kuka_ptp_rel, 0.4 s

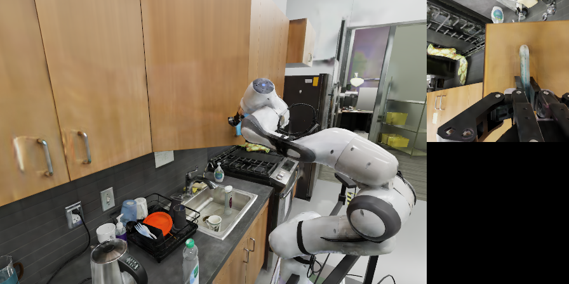R joints -28 -58 6 -130 -23 121 33, 325 -189 604, 49 -66 -57, 80 60 -2, 12. Camera -34 741 802, 45 -85 -27, -88 -47 0

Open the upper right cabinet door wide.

PTP_REL {A1 -2.54, A2 -6.66, A3 10.67, A4 3.83, A5 2.11, A6 -16.19, A7 8.90}
GRIP(0.0)
